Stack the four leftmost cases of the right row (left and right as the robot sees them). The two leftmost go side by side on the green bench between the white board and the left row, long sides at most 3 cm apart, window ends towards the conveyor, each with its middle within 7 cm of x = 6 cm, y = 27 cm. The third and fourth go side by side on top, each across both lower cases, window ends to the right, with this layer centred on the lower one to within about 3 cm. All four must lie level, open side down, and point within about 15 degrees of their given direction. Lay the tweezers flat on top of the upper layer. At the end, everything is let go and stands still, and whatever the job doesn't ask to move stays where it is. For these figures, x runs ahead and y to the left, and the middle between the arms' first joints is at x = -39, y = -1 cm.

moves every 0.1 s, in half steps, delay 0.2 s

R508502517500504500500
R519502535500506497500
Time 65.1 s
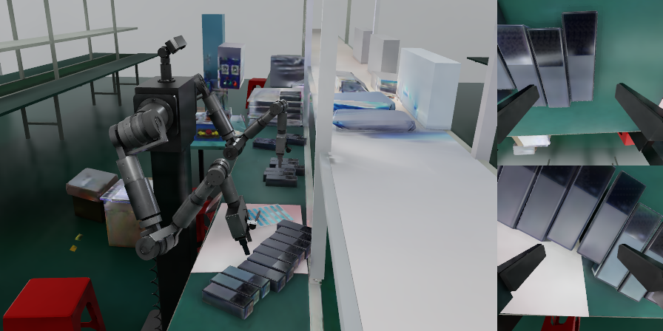C520 R499703592529596498493500400080e428693588 L538701797499600500486500401080e483678810

R532502566499510496500
R541504588499516496500
R550502609500516494500
R554502617500516494500
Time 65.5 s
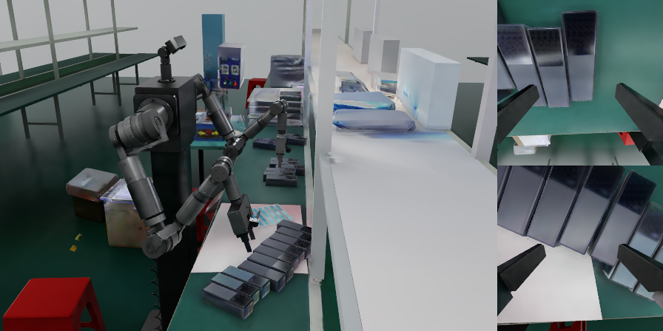C520 R502705601530595494485498401080e430693595 L538701797499600500486500401080e483678810

R554502619500516494500e538490585
R554502619500518494500
R554502619500516494495
R551502622500516494495
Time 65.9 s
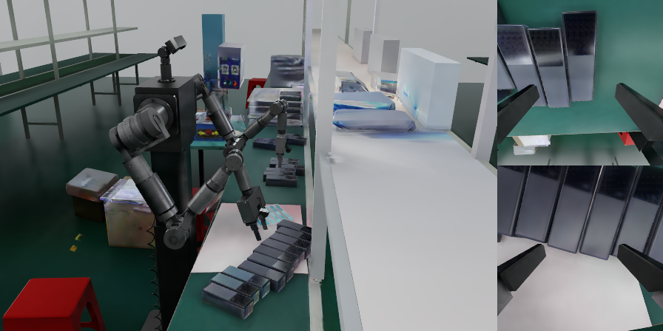C520 R513706623532594488469498405080e438692613 L538701797499600500486500401080e483678810

R549502621500518494500
R551502622500516494500
R547500612499514496500e547460557
R543498605499514496500e552458544
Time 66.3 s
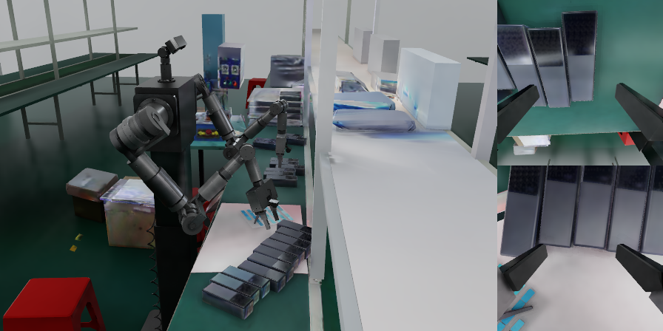C520 R524708646533593481454498411077e444687631 L538701797499600500486500401080e483678810

R538496571497510494500
R525496553499506496500
R512498530e521484505
R504496513e517494492
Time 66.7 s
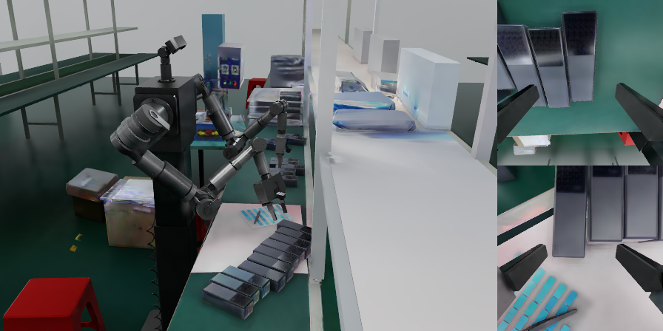C520 R531708664534591477445499416076e451680640 L538701797499600500486500401080e483678810

R507496499
hold
hold
hold
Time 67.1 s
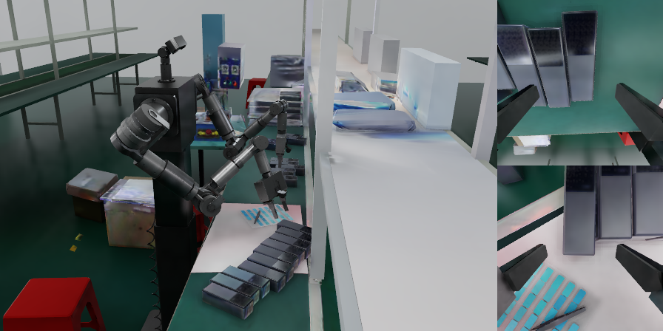C520 R532708667534591477445500417076e453679641 L538701797499600500486500401080e483678810

R500516506500502500500
R498534507500504500500
R497544506e501508480
R496548504e505508473
R502548493
R502548496
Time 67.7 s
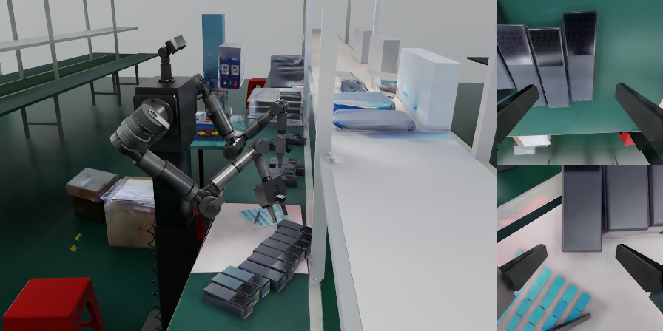C520 R532715668534591476443500418076e452680639 L538701797499600500486500401080e483678810

R507532493
R515514486e525494474
R510506490501502501464e524494475
R510498490499502499464
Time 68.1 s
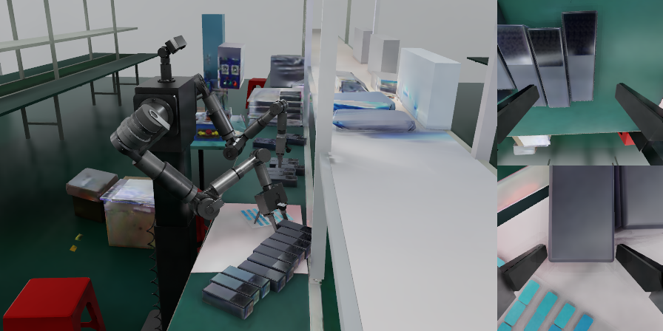C520 R533723667534591476443500418076e452682636 L538701797499600500486500401080e483678810

R503498500500500500485
R500500500500500500488
R500500500500500500488
R500500500500500500488
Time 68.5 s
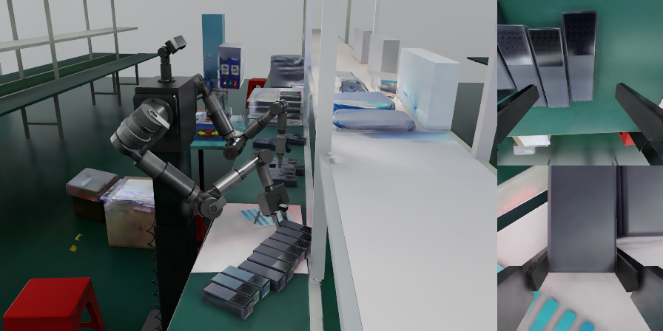C520 R535723666534591476443500418053e455681634 L538701797499600500486500401080e483678809

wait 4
R504486507 L502498482
R506472516 L501498463
R507462529500498500490 L504494431500498500500
R508456539500496500490e535470511 L505492405
R496464558501478499490e527480502 L506490388499498499500
R489472570500460497490 L506488380e519482441
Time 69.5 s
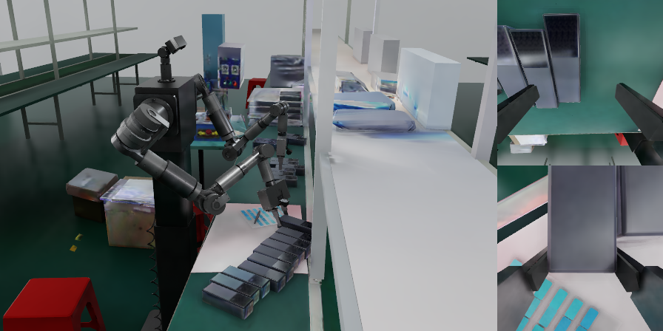C520 R535718670533591476443499418053e457678636 L539701787499600500488500401080e484677803

R477484584499454499490 L505488376497498500500e523476446
R471486595500450500490 L507488381
R471488590500454500490e511490506 L507488379500498500500
R476488580500460500490e517488501 L506488377
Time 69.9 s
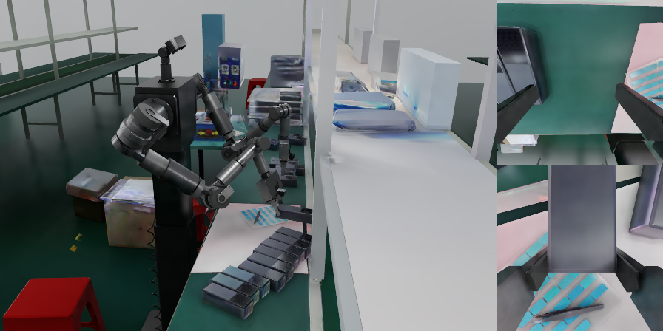C520 R532713686538591486470498405053e460676638 L540699762499600500491500400080e488674790

R487488556499470499490 L506486377500498500500e529458452
R489492538500480497490 L505486378e531452460
R494496520501490499490 L510486387501498499500
R498500504e517490489 L507486381
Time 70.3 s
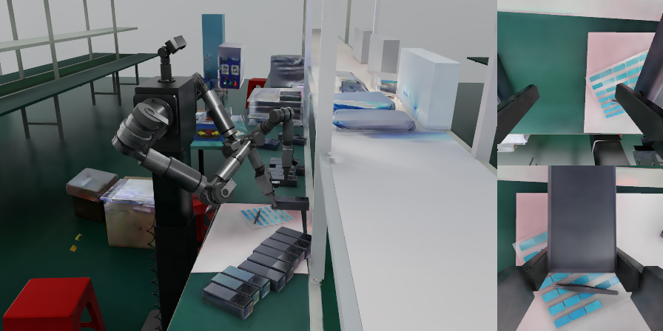C520 R528711701541591497496499400053e462674639 L541697736499600500494500400080e492666776

Re520488487 L503488385499498499500e522440447
R506498495 L503492394e535432470
L507518434
L504540463
